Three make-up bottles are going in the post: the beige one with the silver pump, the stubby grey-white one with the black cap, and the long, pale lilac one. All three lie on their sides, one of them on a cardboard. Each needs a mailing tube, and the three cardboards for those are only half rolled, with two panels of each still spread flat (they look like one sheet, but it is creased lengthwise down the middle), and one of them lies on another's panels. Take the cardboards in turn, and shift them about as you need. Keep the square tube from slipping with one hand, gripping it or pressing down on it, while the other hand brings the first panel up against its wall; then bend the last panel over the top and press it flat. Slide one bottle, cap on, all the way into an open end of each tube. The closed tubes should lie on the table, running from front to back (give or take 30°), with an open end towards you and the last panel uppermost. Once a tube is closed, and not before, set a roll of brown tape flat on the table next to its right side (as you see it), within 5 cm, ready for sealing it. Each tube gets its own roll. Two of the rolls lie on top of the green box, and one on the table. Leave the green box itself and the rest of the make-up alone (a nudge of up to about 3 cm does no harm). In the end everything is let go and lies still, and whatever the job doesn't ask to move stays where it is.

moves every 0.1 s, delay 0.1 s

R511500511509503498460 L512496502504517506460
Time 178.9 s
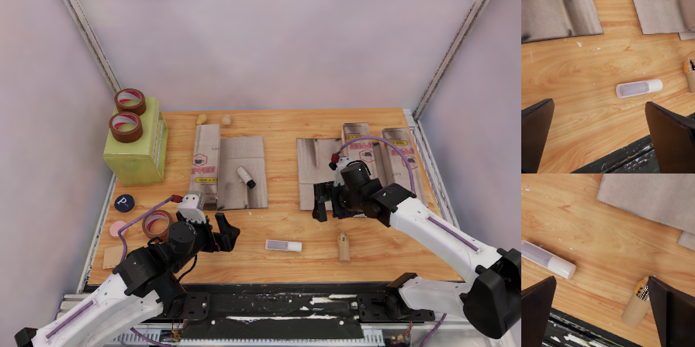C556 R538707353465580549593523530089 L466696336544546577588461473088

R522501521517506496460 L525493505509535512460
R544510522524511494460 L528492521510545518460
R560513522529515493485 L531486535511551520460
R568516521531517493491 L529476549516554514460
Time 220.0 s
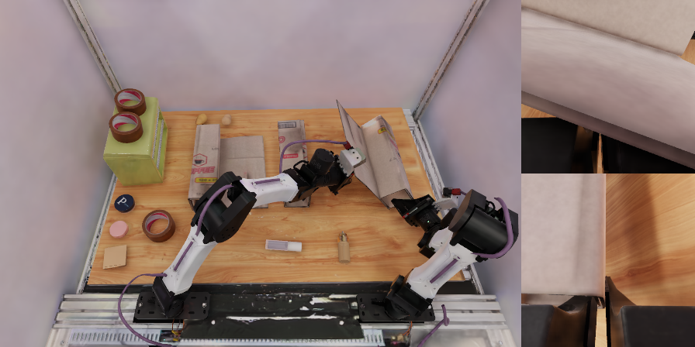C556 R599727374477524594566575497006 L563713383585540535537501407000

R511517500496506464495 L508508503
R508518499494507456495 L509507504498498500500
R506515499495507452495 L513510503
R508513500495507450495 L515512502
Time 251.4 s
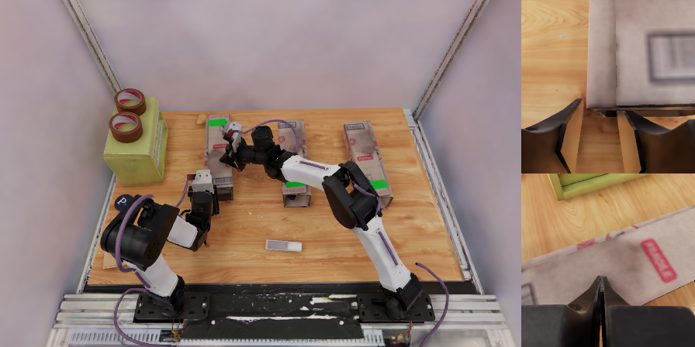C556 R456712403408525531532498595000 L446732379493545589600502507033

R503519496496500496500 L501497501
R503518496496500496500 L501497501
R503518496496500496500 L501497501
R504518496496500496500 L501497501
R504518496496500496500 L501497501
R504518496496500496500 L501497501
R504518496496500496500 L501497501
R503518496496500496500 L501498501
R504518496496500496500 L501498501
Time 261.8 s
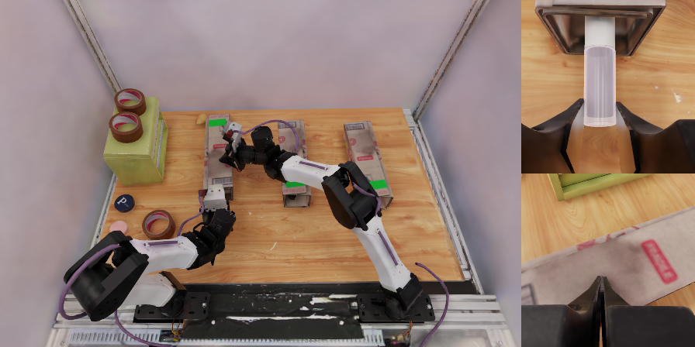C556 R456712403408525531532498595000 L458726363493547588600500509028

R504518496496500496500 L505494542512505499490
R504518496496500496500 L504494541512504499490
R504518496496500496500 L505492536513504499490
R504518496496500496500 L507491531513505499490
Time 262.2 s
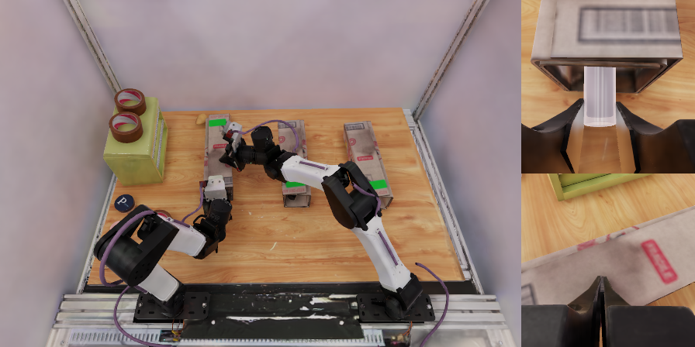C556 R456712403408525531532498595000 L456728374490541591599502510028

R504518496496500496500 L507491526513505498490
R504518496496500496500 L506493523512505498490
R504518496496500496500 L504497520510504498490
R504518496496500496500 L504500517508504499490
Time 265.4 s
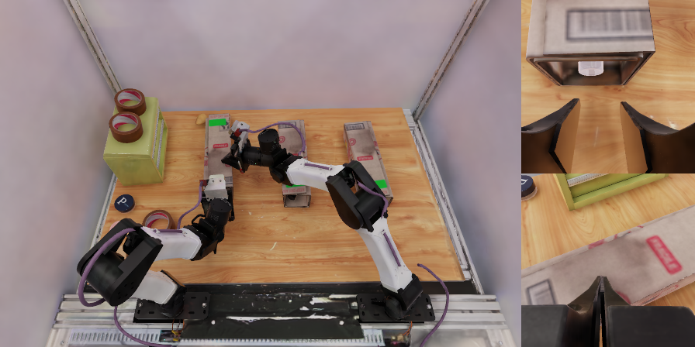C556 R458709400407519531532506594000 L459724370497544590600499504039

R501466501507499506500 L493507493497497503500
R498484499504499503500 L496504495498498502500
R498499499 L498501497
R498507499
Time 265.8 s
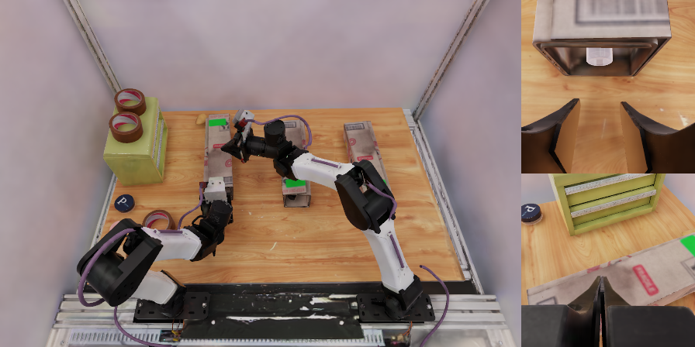C556 R460695402405508531531501595000 L457726368493547588600502507039

R499508499
R499507500
R500507501
R500507501
R500507501
R500507501
R500507501
R500507501
R500506501
R500506501
R500506501
R500506501
R500505500
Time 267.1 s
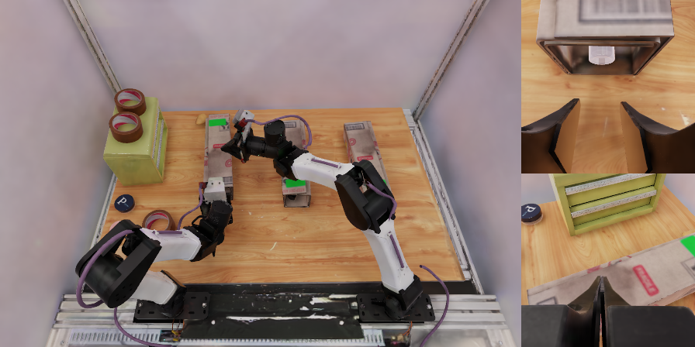C556 R460695402405509531531501595000 L457726368492547588600502508039

R500504500
hold
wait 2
R515507497496506496540 L489510483487502503505
R531514493492512491540 L477520464473503506505
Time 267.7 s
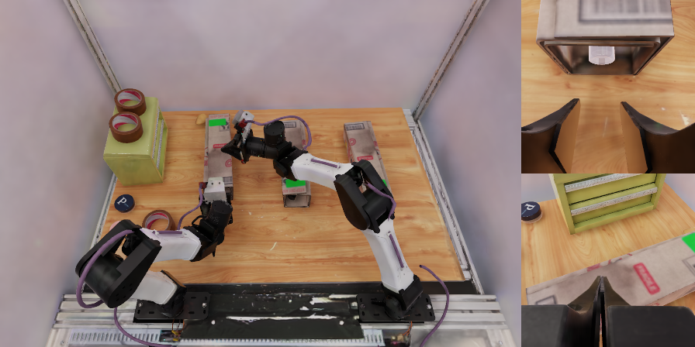C556 R460696402405509531531501595000 L457726368492547588600502508039

R555515478488517487536 L465504460467502502500
R571495467488520486506 L459485464467500498500
R580473461491521487500 L449473471468495494500
R582465463493522488500 L444475471468494493500
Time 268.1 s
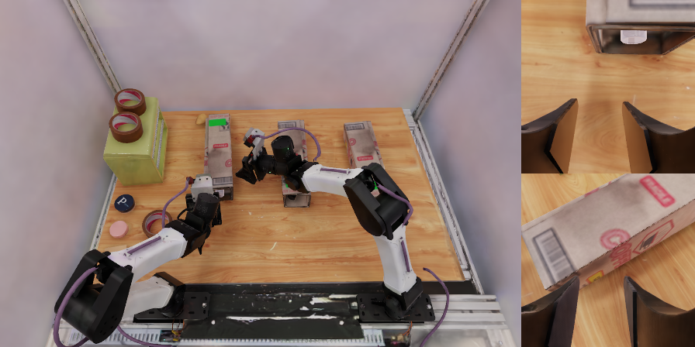C556 R473712393413531538543510590043 L449723363491562578600503509043

R584476463492522487500 L437494469466491494500
R587495459488522485500 L436508468466490493500
R588507455485522483500 L453516472472492494500
R589509453484522482500 L469516478479495494500
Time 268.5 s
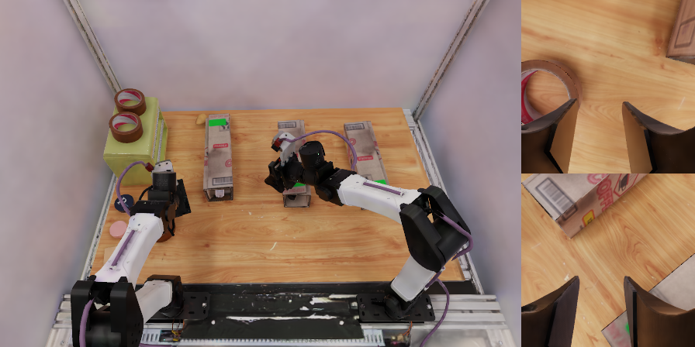C556 R500703379428546552562509578043 L424714360481580558595500531043

R588506452484521482500 L491510485487501495500
R588505450485521482500 L500503492493503496500
R588506449485520482500 L502499496496503497500
R587508447485519482500 L502498497497503498500
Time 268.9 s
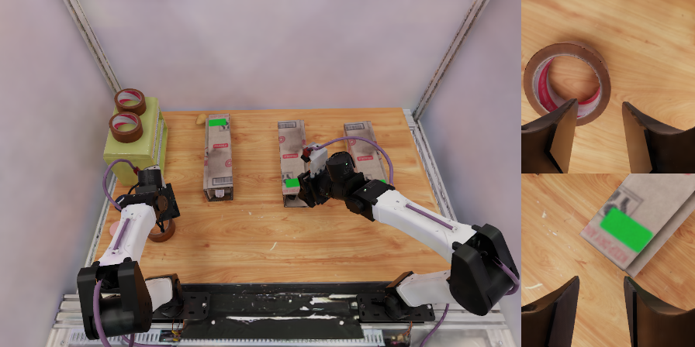C556 R522703367445561557575507566043 L418717356481587546594502534043

R581506452486519485500 L502498497498502498500
R574504457488518487500 L502498497498502498500
R556503468491515491500 L501499498
R540502478494511494500
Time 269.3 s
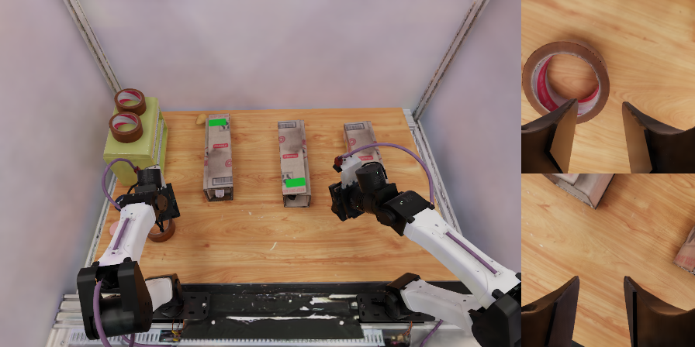C556 R548701354466573560587501549043 L419717356483587546594501533043

R522504486495507497500
R512504491496504498500
R507503494498502499500
R505502496
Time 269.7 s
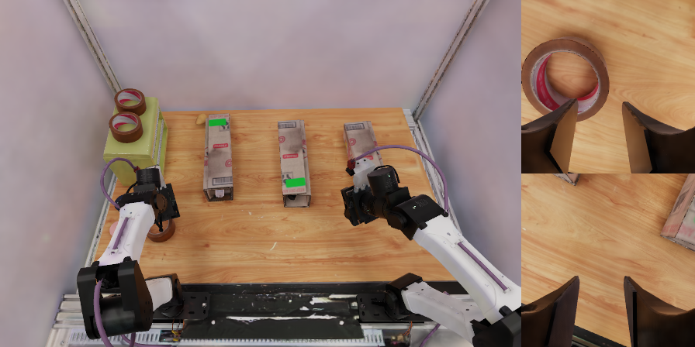C556 R554701350472576559590500543043 L419717355485588545595500532043

R504501497
R503500497
R503499498
R502499499
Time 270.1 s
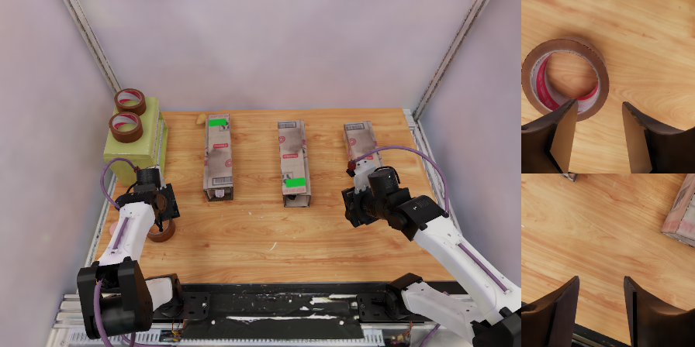C556 R555702350472577558590500543043 L419717355485588545595500532043

hold
hold
hold
hold
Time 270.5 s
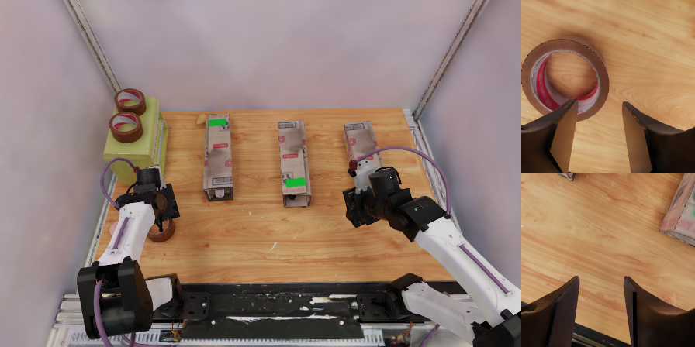C556 R555701349473576559591500542043 L419717355485588545595500532043

L499505509504500501500
L498510516508500501500
L499524513507500501500
L501538505503500500500
L501541499499500500500
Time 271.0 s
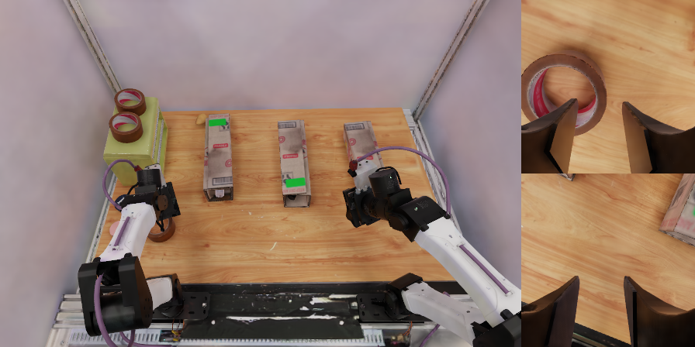C556 R555701349473576559591500542043 L419720358484586549595500532043

L500536500498500500500
L499524504499500500500
L498517504499500500500
L498511502
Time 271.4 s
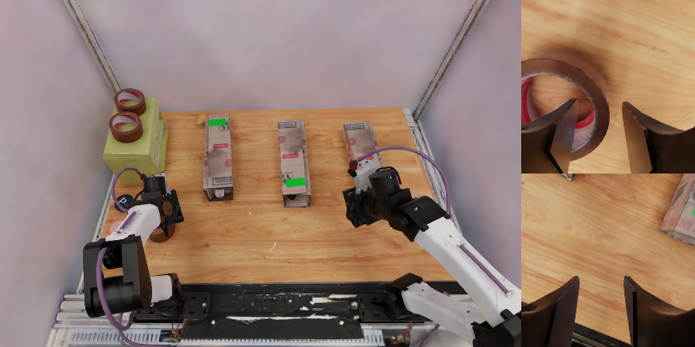C556 R555701349473576559591500542043 L419730358485588545595500532043

L499507500
L500504499501500500460
L500503498501500500460
L500504497500501500469
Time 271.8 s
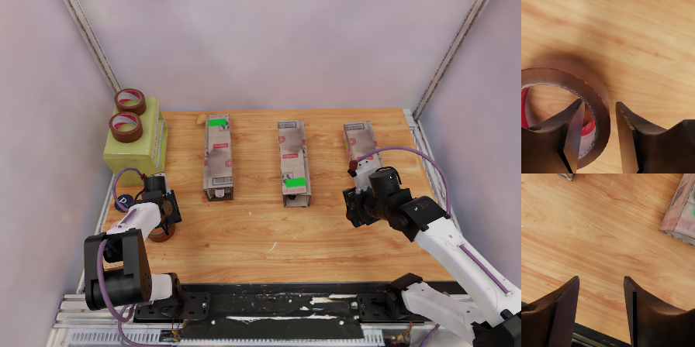C556 R555701349473576559591500542043 L418731359484588544595500532031

L500504497500500501485
L500504497500500501485
L500504497500500501485
L501496486496500500490
L503488474493499500490
L513478475495502500490
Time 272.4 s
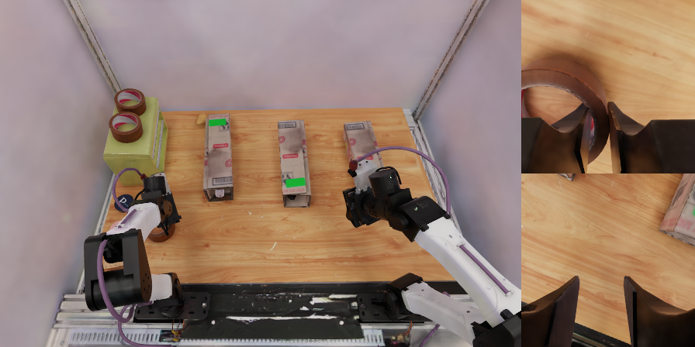C556 R555701349473576559591500542043 L418731358485588544595500532015

L522469481499505501490
L545472489501515501490
L564477493501523500490
L576482494501528500490
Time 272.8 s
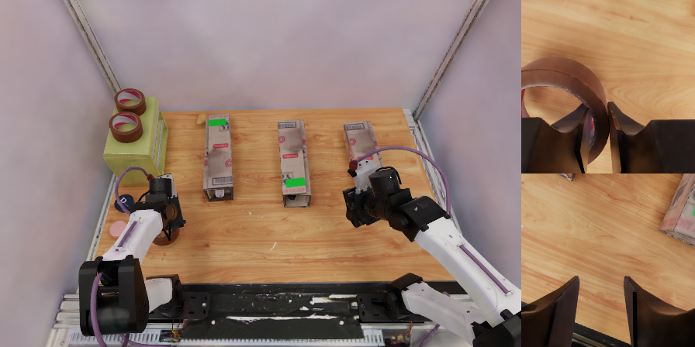C556 R555701349473576559591500542043 L427725353490589545598500520015

L579483494502530500490
L579482494503530500490
L580482495503531499490
L580484493502531500490
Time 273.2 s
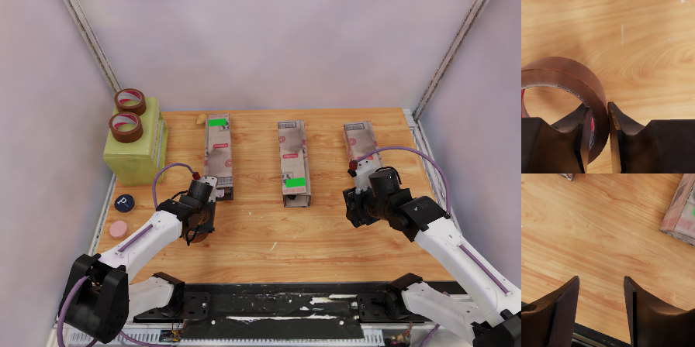C556 R555701349473577559591500542043 L454722350509588546598500480015

L580486492501531500490
L581485492501532499490
L582484492502532498490
L583482496503530496490
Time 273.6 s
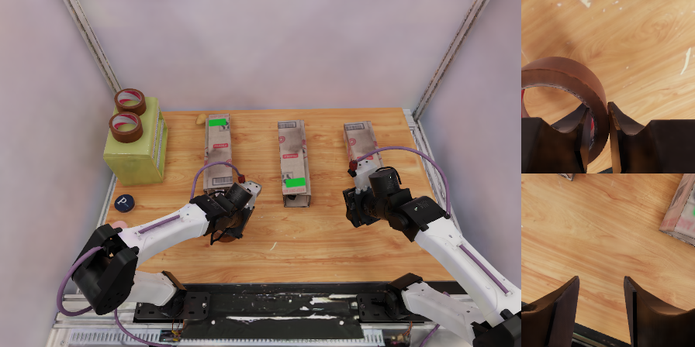C556 R555701349473577559591500542043 L475721346521589539587501451015

L584480499505527494490
L564489503505519494490
L545498503504512495490
L519509500501506498490
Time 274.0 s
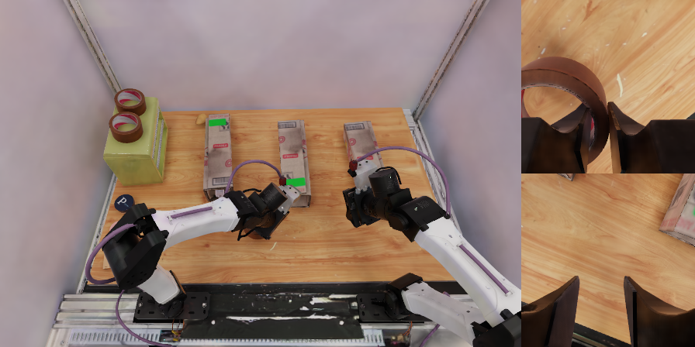C556 R555701349473577559591500542043 L498719345533588533570500429015

L506515498499503501490
L503510498
L502506497
L503502497
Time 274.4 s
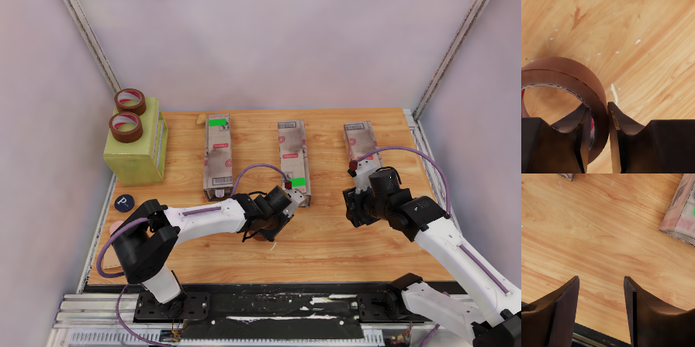C556 R555701349473577559591500542043 L501723345534588532567501426015

L504499498
L503499498
L503500498
L502499498
L502500499
L502500498
L502500499
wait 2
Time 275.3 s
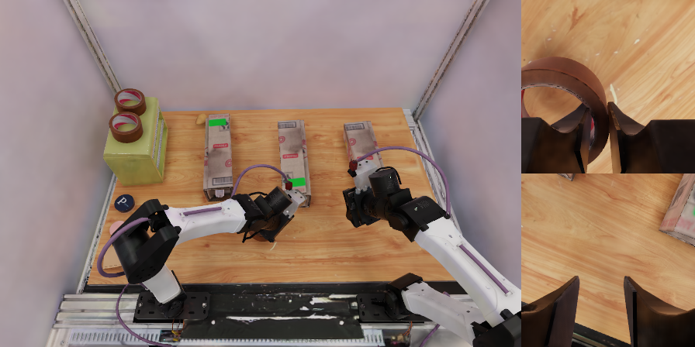C556 R555701349473577559591500542043 L502723345535588531567501425015

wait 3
L506504504502500498490
L510510507503500496490
L508518506502500497490
L502524502500500499490
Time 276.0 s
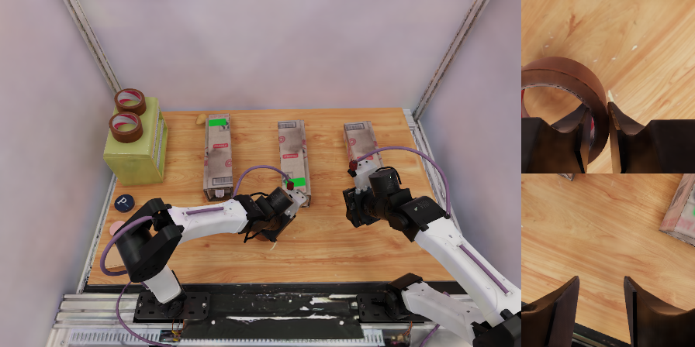C556 R555701349473577559591500542043 L504725345536587532566500425015

L497521499499500501490
L495515498499500501490
L497507500
L498503501
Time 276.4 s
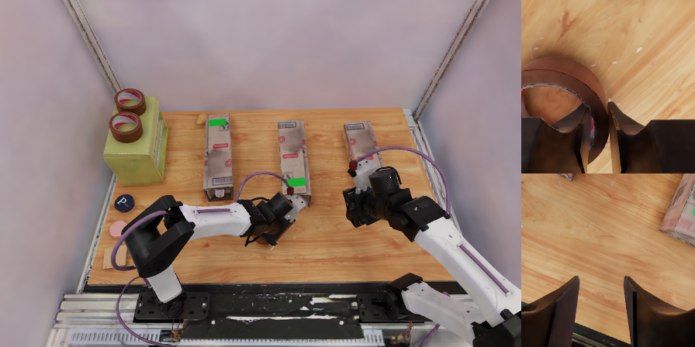C556 R555701349473577559591500542043 L503731345535588531566500425015

L498502501500500500527
L497503500500500501527
L497503500500500501525
L496503499
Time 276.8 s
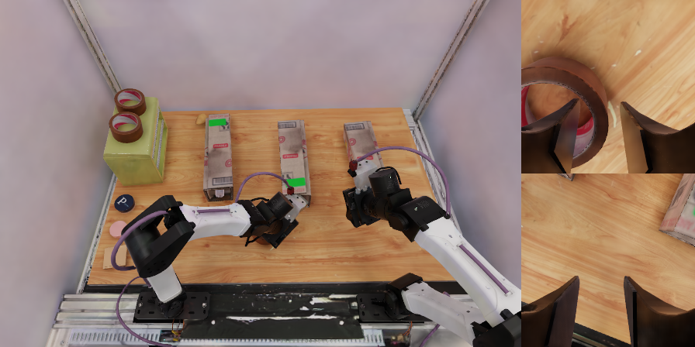C556 R555701349473577559591500542043 L504731345536587532566500424040

L495504498
L496503498
L497502499
L492492496497499504500
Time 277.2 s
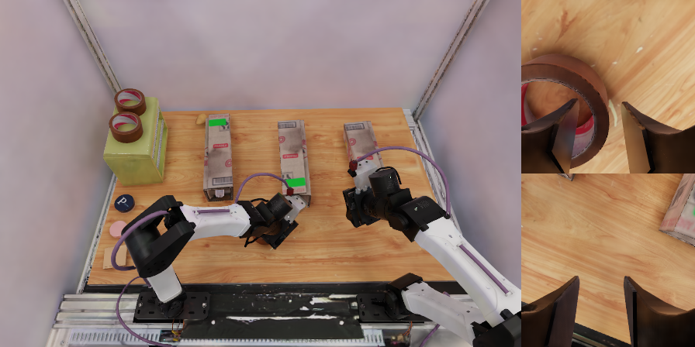C556 R555701349473577559591500542043 L503731345536588531565500424041

L485484492495499508500
L484465495497498508500
L488444502500498505500
R488500507502498500500 L478430515504493502500
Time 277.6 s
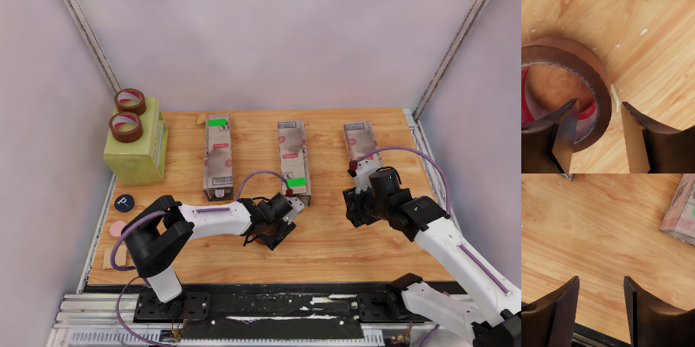C556 R555701349473577559591500542043 L500729343530591527565501424041

R475500514504496501500 L464426525507488502500
R452508516501488499500 L448430532507483504500
R432513514500480499500 L441433534507481505500
R422516513498477498500 L442433534507481505500
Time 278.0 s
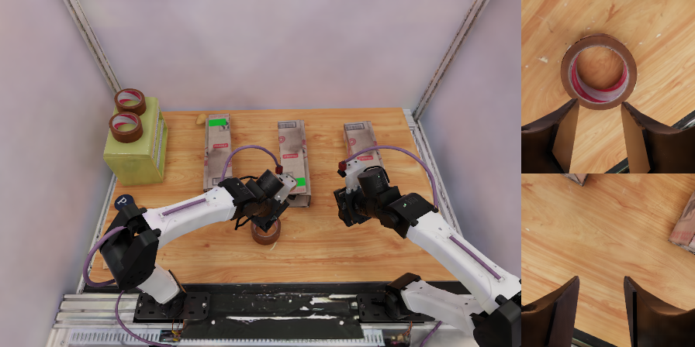C556 R548705351470578555587499549043 L493709351528589536573504432041

R420515513498476498500 L443432534508482504500
R422511513498477499500 L444433538510481502500
R422511512497476499500 L443435542512480501500
R425512512497478499500 L439444547513478501500
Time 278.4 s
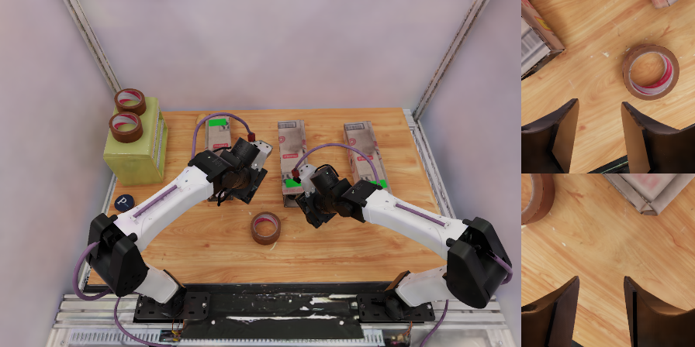C556 R526715353465585540573498568043 L478690364520586548585509449041

R428512511497479499500 L437450550515477501500
R443506509499485500500 L431464550514475502500
R456501507500489501500 L428474550513473503500
R475495502501493502500 L427481552512472503500
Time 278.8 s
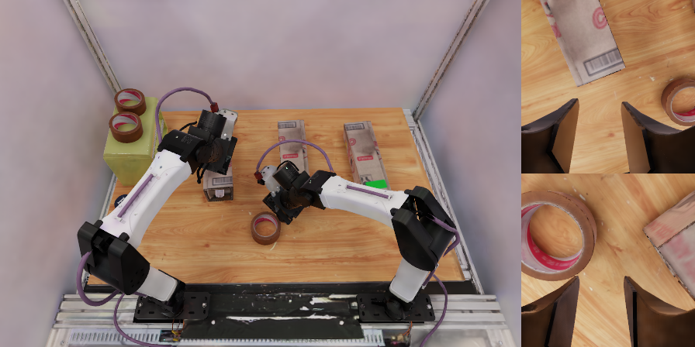C556 R507722357463588530561499580043 L459679379506579561595513473041

R485492500501495502500 L427483555513472503500
R491493498500496502500 L426482556514471503500
R492493497500496502500 L425480556515471503500
R492493497500496502500 L425478555516471503500
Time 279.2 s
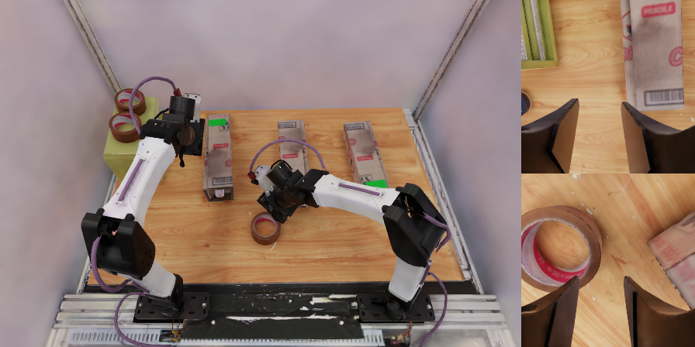C556 R504722358462588529559498581043 L439679391488576564599517498041

R492493498500497502500 L425479554516470503500
R493494498500497502500 L425481550514469502500
R496496497 L425483549513469502500
R499499497 L428483547513471502500
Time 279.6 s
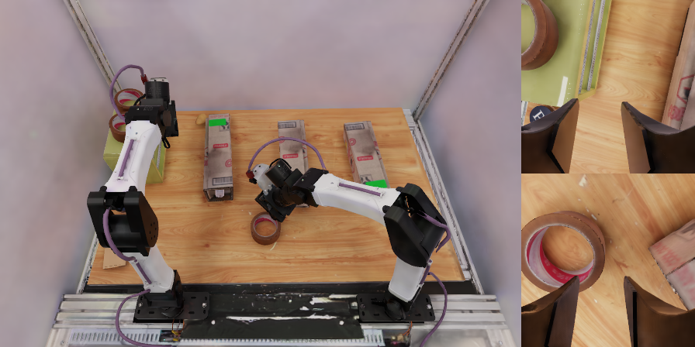C556 R502720358460587529557499582043 L417678406468570564595520525041

R501500498 L432483545513474503500
L448482537512480502500
L461481529511485502500
L478482516509490501500
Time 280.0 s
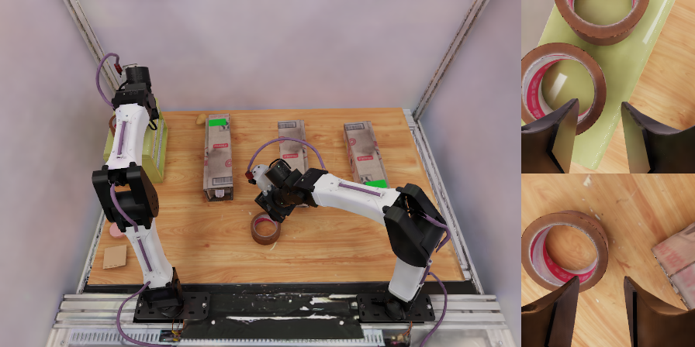C556 R501720358459587528556500583043 L396678422451564559585519549041

L488482507507493501500
L492484501506494501500
L492485500505494501500
L493486500505494501500
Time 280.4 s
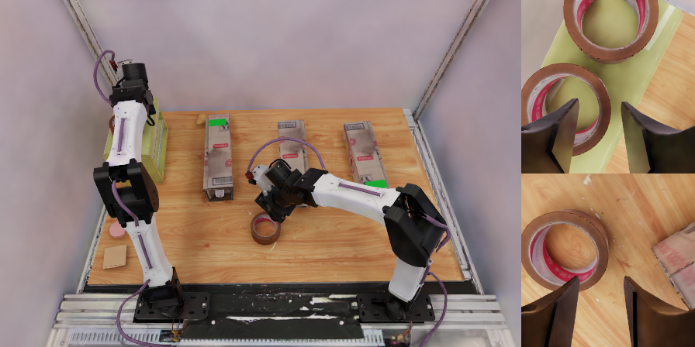C556 R502720357459587528556500583043 L394677425449562560584518552041

L493486501505495501500
L494488500504495500500
L495492500503497500500
L496496499
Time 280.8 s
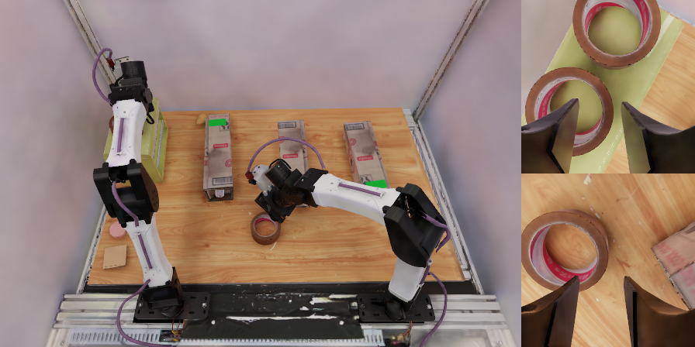C556 R502720357459587528556500583043 L393674425447560560582516556041

L498501498
L499502499
L501502499
L501502499
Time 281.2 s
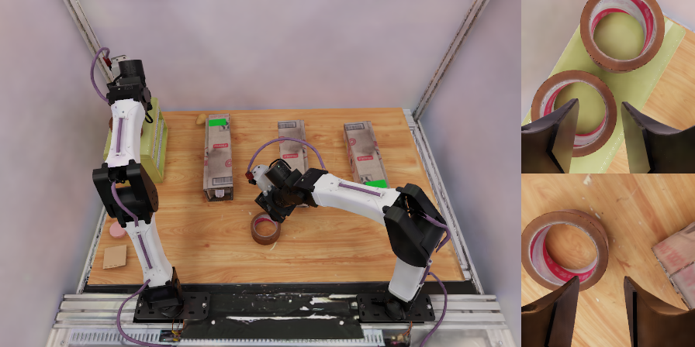C556 R502720357459587528556500583043 L392673425446559560581516557041

L501502500
L501502500
L501502499
L501502499
L501502499
L501502500
L501502499
L501502499
L501502500
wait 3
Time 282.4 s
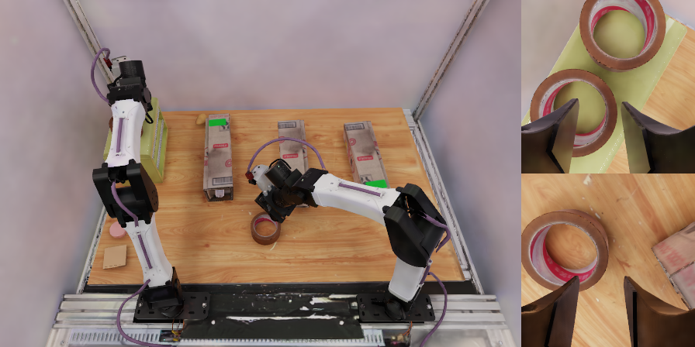C556 R502720357459587528556500583043 L392674425446559560581516557041

R495506505502505502500
R491512509504510505500
R492525506503511504500
R495540499501511501500
R497544495499508498500
R497544495498505496500
